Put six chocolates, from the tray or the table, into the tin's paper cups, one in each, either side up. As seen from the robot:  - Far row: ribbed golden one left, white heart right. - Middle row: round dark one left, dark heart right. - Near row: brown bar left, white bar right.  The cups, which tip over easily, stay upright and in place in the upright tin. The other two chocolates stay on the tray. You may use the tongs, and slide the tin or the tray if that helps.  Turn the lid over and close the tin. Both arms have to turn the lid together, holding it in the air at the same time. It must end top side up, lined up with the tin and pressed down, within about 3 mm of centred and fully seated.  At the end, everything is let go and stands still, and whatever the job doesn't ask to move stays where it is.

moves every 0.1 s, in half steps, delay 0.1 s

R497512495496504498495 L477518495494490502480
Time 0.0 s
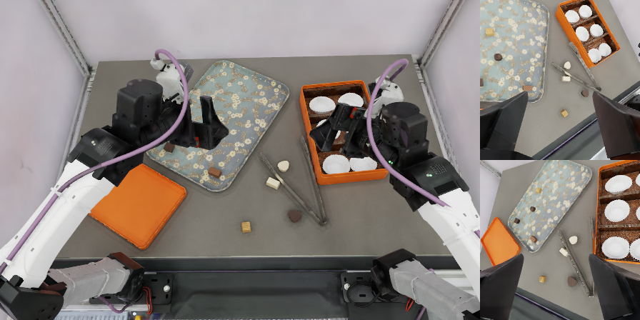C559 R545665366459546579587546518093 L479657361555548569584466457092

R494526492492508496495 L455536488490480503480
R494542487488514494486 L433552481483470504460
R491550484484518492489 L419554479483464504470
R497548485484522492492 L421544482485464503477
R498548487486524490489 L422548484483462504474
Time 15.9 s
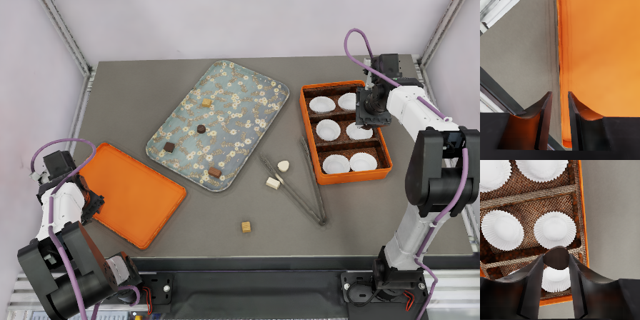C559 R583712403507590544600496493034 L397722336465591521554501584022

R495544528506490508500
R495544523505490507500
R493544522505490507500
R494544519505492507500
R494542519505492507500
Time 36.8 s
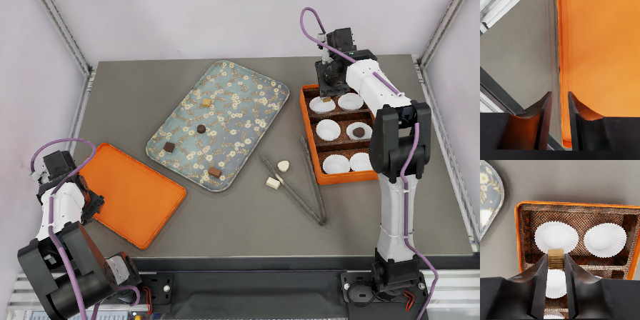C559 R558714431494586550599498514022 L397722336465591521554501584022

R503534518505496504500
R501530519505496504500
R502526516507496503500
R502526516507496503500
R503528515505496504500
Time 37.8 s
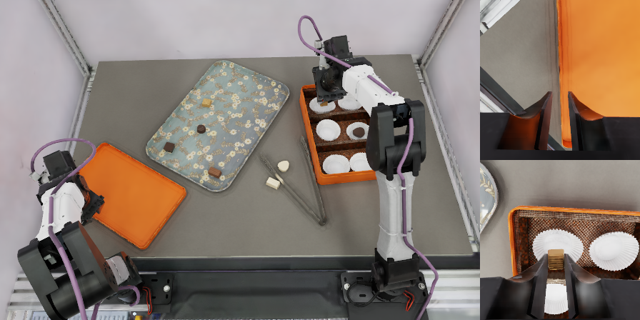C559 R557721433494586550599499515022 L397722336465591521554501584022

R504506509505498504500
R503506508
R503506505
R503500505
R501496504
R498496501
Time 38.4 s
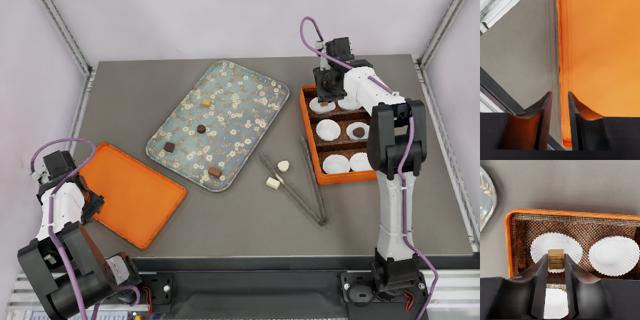C559 R557722434492585551599500516022 L397722336465591521554501584022

hold
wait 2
R499510498
R500522500
R500530500
R500534503
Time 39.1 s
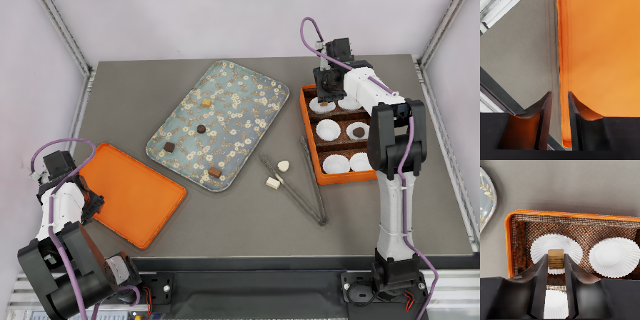C559 R557723434492585552599500516022 L397722336465591521554501584022

R500532503
R500528503
R500520503
R500512503
R498510501
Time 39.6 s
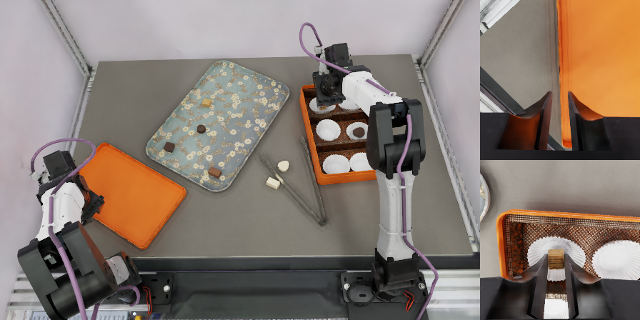C559 R557727434492585552599500516022 L397722336465591521554501584022

R500508500
R500510500499500498514
R502508499499500498509
R500508500499500498507
R502506499
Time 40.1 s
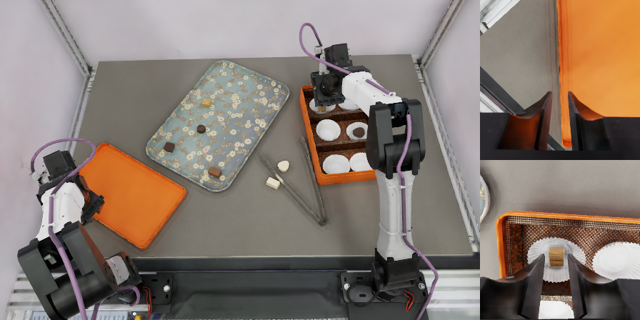C559 R557727434492585552599500516032 L397722336465591521554501584022

R502504499
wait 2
R500482500
R500464500
R502428499
R501392502
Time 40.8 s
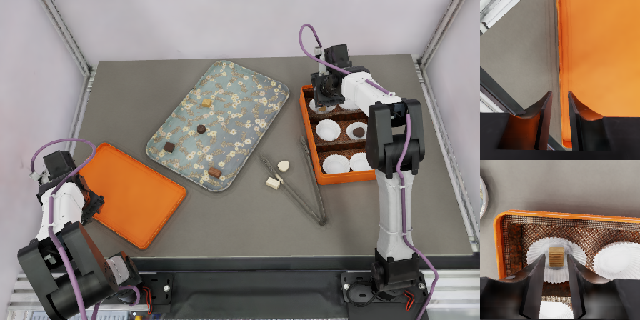C559 R557728434492586551599500516031 L397722336465591521554501584022

R476368490506496501500
R453362472508492501500
R428396458507488503508
R403412460511486505508
R395432469513486505507
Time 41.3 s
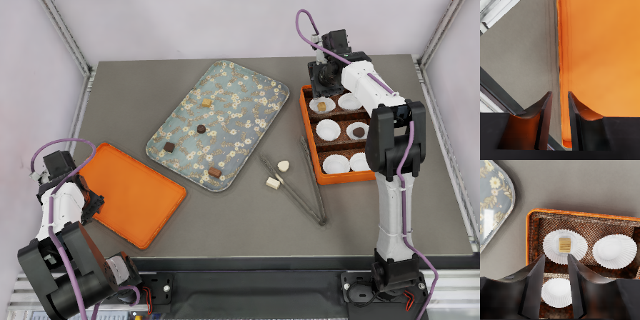C559 R551714432489585552598500520035 L397722336465591521554501584022

R427454476511494505500
R432462484512496506508
R431456490515498507507
R418450492520496508505
R426446496519496509500
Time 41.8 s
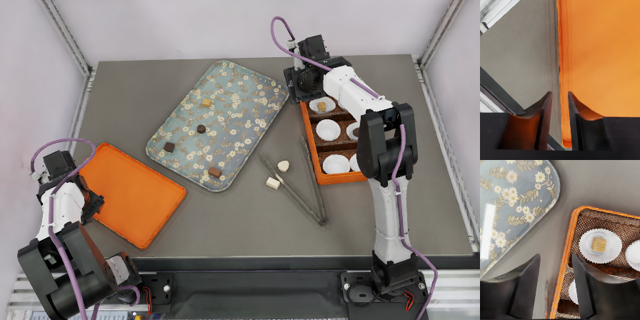C559 R536714428484584552596501529046 L397722336465591521554501584022

R421450492519494509500
R422450497520496511500
R413456495521496509500
R428458495519496509500
R421462492517494510500
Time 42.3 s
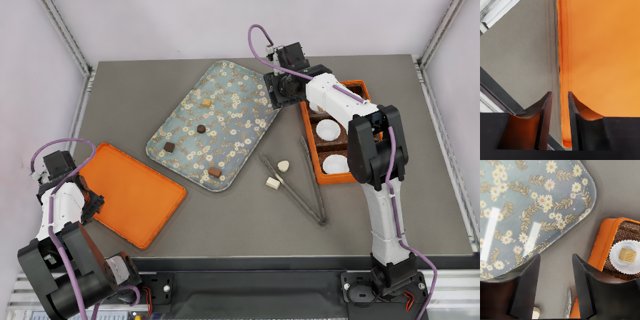C559 R521714425478581555593501536046 L397722336465591521554501584022

R421468495517496510500
R415476494517496510500
R428480495513496508500
R423492491512494506500
R422502494510496507500
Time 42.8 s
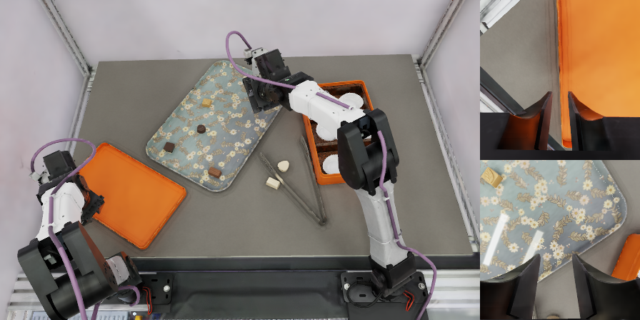C559 R506712422471575559590501543046 L397722336465591521554501584022

R413506495512496506500
R426498496510496507500
R417490497513496508500
R413478502515496511500
R403476508519494513500
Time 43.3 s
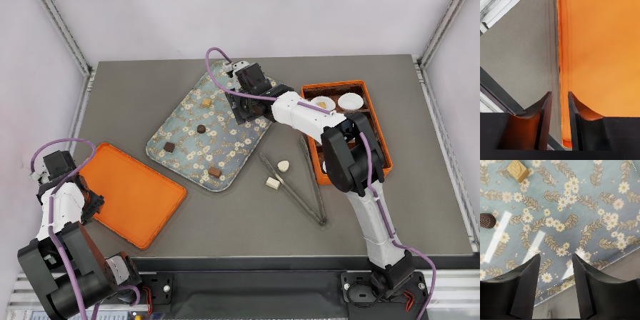C559 R494718418468575558587500549046 L397722336465591521554501584022

R419476506515496511500
R417484500515494511500
R415486501515496511500
R410488505516494513500
R419484503515496511500
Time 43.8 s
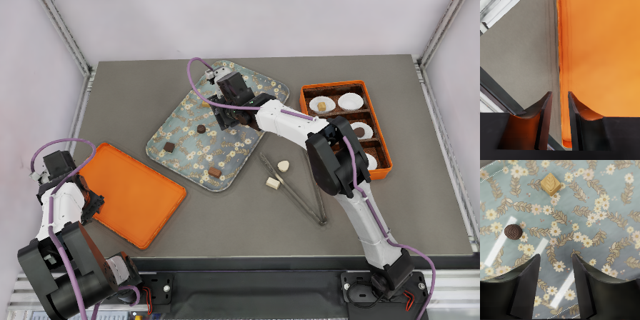C559 R480721417462571560584500554046 L397722336465591521554501584022

R427486500512496511500
R439482504512498511500
R443478509512498511500
R449478507512498511500
R453478506511498509500
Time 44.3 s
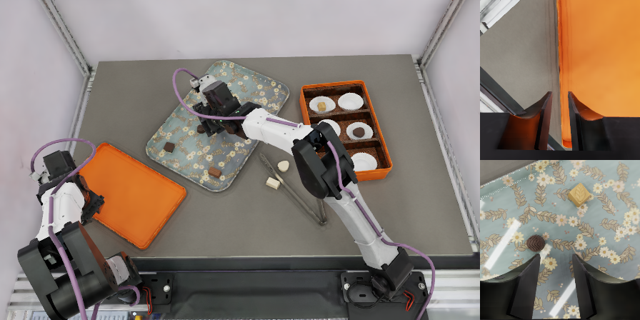C559 R470725415457568560581500558046 L397722336465591521554501584022

R459476504510500507500
R460472506510500507500
R463472507510500507500
R465472505510500507500
R465474505510500507500
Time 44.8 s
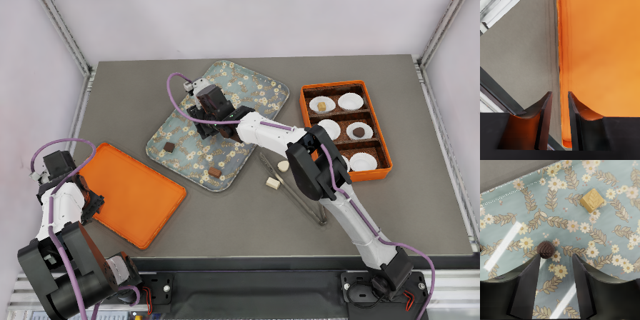C559 R465727415456566560580500559046 L397722336465591521554501584022

R469474505510500507500
R473470507507500507500
R477468506507500507500
R480466507507502507500
R483470504506502505500
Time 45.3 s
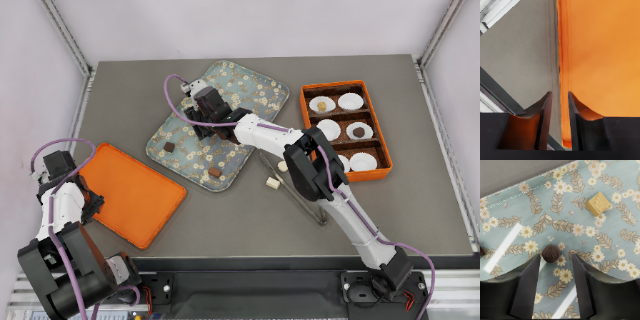C559 R463727415455565561580500560046 L397722336465591521554501584022

R483470504506502505500
R485472506506500505500
R488478504505500504500
R494490502
R498496501
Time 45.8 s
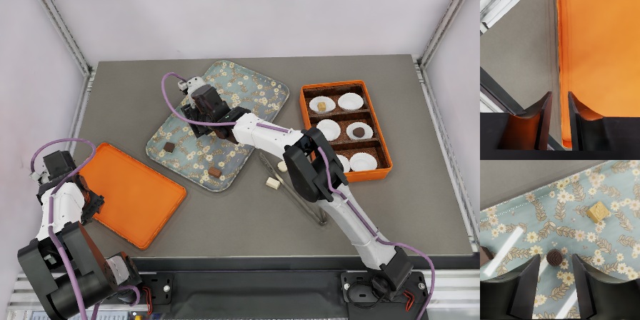C559 R461724415454563562580500560046 L397722336465591521554501584022

hold
hold
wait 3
R499512498
R498524497
R498534497
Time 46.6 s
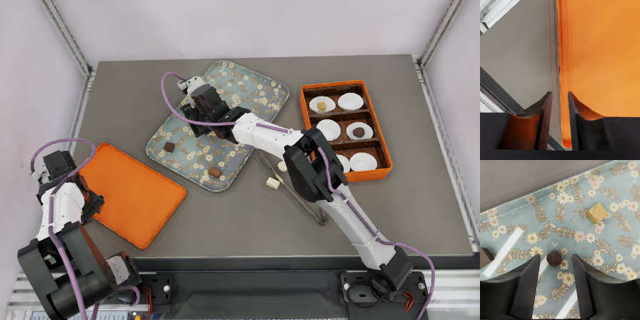C559 R461723416453562563580499560046 L397722336465591521554501584022

R500548493
R504554492
R507556490495500496500
R507548490495500496500
R509540491
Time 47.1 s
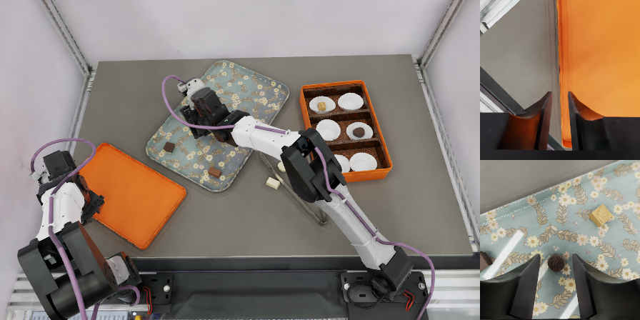C559 R460726416452560564580500560046 L397722336465591521554501584022

R509534491
R509532491495500496500
R509534489494500495500
R509536489494500495500
R509534489494500495500
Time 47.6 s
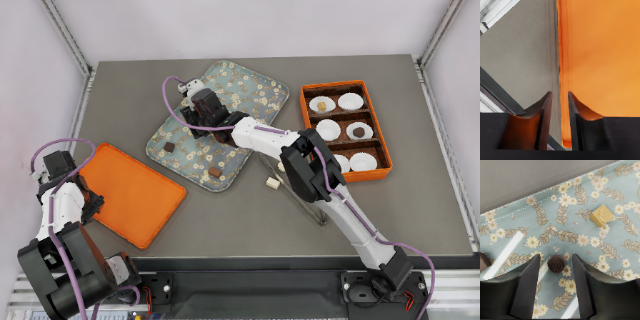C559 R459726416452560564580500560046 L397722336465591521554501584022

R510532490494500495500
R507524493495500496494
R504510495499500498494
R504510495499500498488
R505508497499500498488
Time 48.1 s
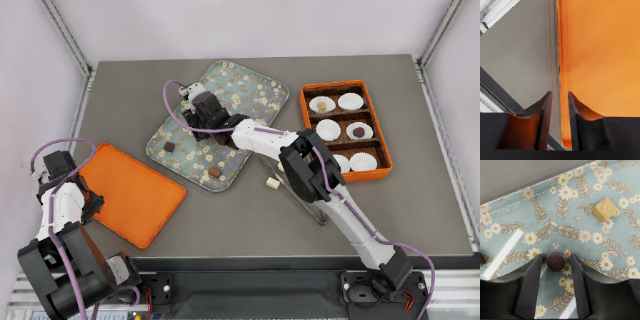C559 R460729416453561564580500560040 L397722336465591521554501584022

R507510495496500498488
R507510493495500496488
R507510493495500496488
R507510493495500496488
R507510493495500496494
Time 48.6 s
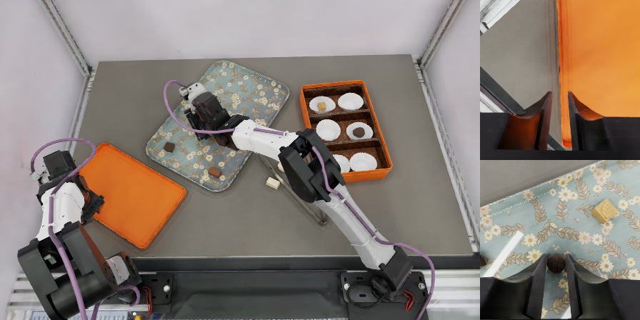C559 R460729416452560564580500560027 L397722336465591521554501584022

R507510493495500496494
R507486493495500496494
R507466493495500496504
R505436494
R504406495
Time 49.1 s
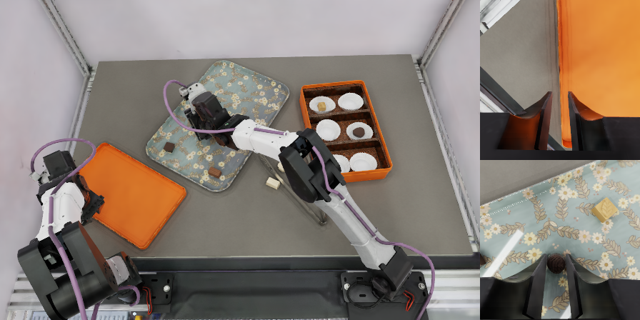C559 R460729415453562563580500560027 L397722336465591521554501584022

R500408500
R492408506506500505500
R485408513511500512500
R481406518515500514500
R479406519516500516500
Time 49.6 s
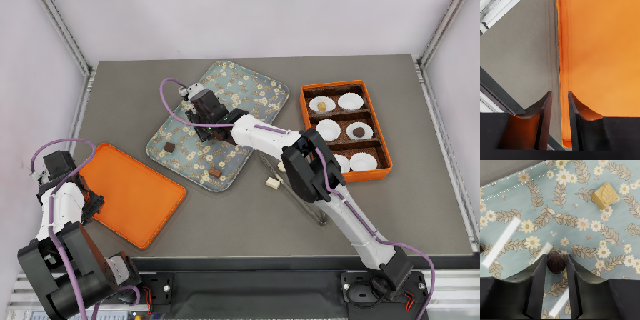C559 R463730413458569559580498560027 L397722336465591521554501584022

R479406519516500516500
R478408521516500516500
R476412522517500517500
R479432519515500514500
R486464512509500509500
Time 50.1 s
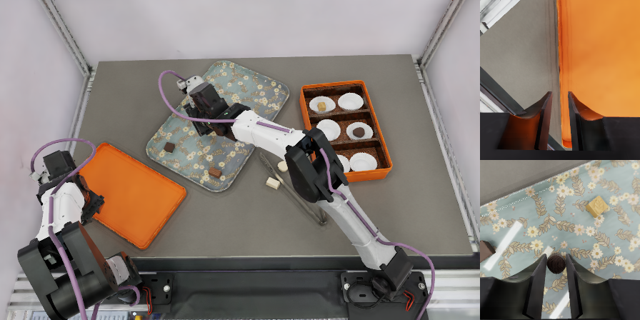C559 R462720414456566561580499560027 L397722336465591521554501584022

R491498509
R498520504
R501528502
R502530499
R502530499
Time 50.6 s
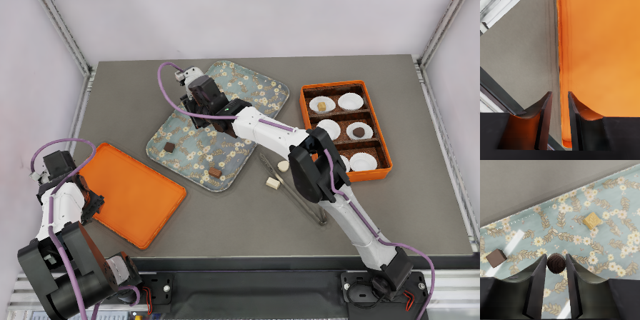C559 R460714415453561564580500560027 L397722336465591521554501584022

R503530498
R503530498
R503528498
R503524498
R503516498
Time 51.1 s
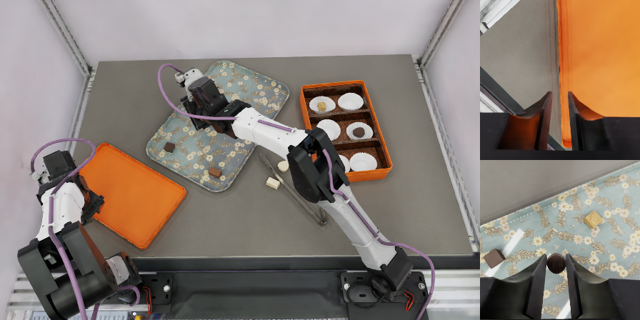C559 R460716415453562563580500560027 L397722336465591521554501584022

R502506499
hold
hold
R530496498500502500500
R562490498499504498500
R561488496
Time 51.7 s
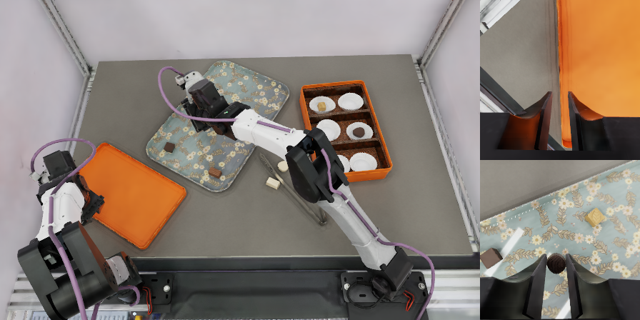C559 R461721414454564562580499560027 L397722336465591521554501584022

R569444508503506505500
R571404524509508513500
R584398519509508513500
R589404515508508511500
R590418513507508510500
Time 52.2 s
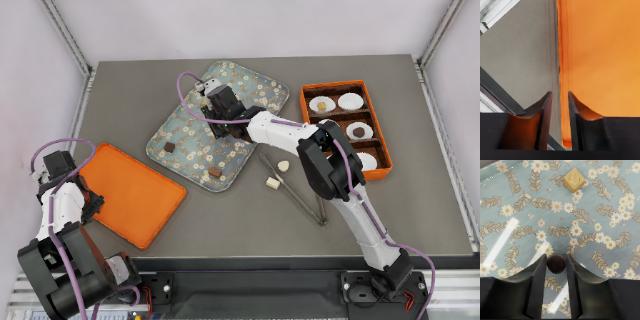C559 R477723412461569561583499555027 L397722336465591521554501584022

R591434507505506507500
R592442501503504505500
R592444501503504505500
R592440501503504505500
R593438503505504507500
